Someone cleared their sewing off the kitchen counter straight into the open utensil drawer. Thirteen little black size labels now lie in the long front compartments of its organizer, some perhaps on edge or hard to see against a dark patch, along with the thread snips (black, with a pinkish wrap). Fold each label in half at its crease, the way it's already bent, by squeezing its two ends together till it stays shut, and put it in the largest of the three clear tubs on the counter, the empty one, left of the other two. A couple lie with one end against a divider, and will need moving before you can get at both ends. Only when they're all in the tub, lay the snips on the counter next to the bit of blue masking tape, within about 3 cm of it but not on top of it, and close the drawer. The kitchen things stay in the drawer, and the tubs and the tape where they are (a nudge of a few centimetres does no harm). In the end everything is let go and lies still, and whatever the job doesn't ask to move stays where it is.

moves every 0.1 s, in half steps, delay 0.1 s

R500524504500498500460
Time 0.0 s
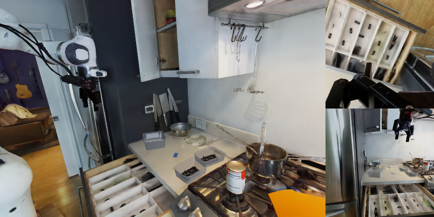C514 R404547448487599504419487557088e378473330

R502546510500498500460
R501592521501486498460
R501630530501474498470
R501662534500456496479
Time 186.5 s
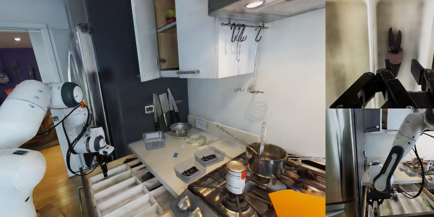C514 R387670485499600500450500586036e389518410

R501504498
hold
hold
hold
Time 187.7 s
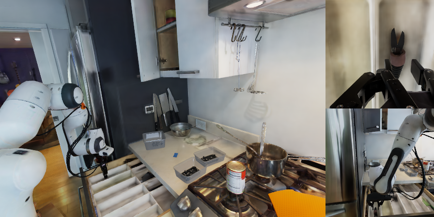C514 R388674484501600500448501585036e388520411

R497548510501492503500
R497540512501494503500
R497530512501494503500
R499520511
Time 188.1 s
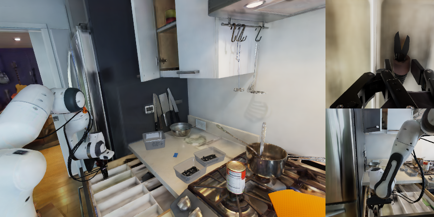C514 R387680484501600500447501585036e388524412

R499510511
R499506511
R497504510
R498504508
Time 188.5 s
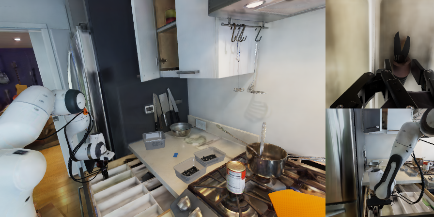C514 R387681485501600500446501584036e388526413

R499504506
R497504505
R498504504
hold
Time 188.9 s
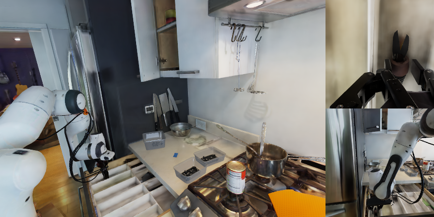C514 R387681485501600500444500583036e389526413

hold
hold
hold
R497498496
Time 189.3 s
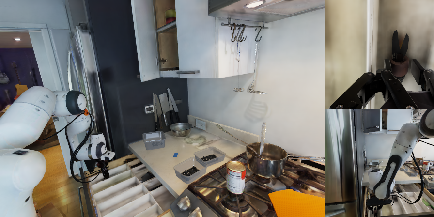C514 R388681486500600500444500583036e389527413

R497498496
R499498497
hold
hold
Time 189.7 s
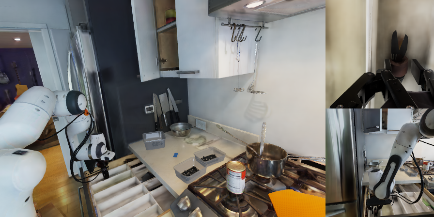C514 R387681486500600500444500583036e389527413

hold
R499498497498500499464
R501496498498500499464
R500496500500500500468
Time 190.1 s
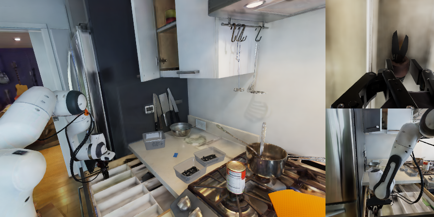C514 R387682485500600500445500583028e389527413

R500496500500500500473
R500474500501500498473
R502452501501500498473
R513408500
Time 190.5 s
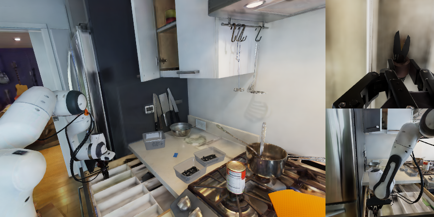C514 R387680486500600500445500583027e389525412

R522372495
R546342487
R566326479
R591330473498496499490
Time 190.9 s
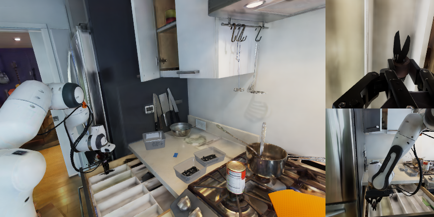C514 R391662490500600501444499583027e391515407

R606340469498492499490
R620358469497480501490
R625372472499470502490
R630390475499456502490
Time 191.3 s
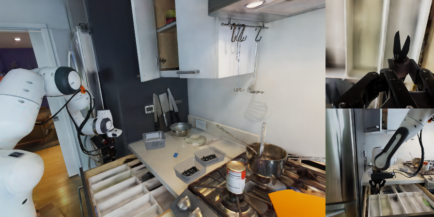C514 R410639489500600500438500578027e397501398

R635402479500446500490
R641416484500438500490
R647424491500432500490
R654438499500428500490
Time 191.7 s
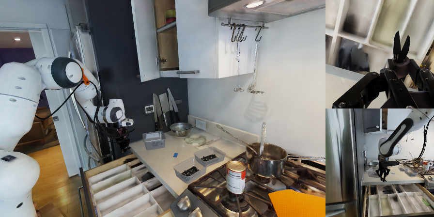C514 R432625487499600500417500556027e406496390

R660448505501426498490
R667464508501430498490
R672478513499432497490
R674500518499440497490
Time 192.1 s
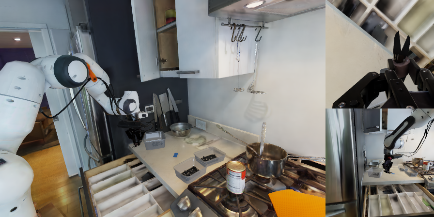C514 R459616485498600500402498519027e416498388

R678518522499446497490
R677546524500460496490
R676566526500472496490
R656594527500484496490
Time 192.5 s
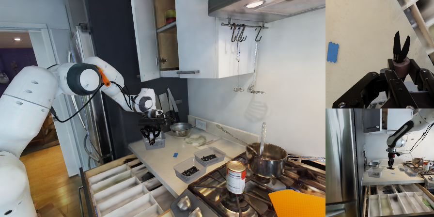C514 R481618485498600500400498500027e425506390

R638612527500490496490
R603618526498496495490
R574614525498498495490
R549588524499498493490
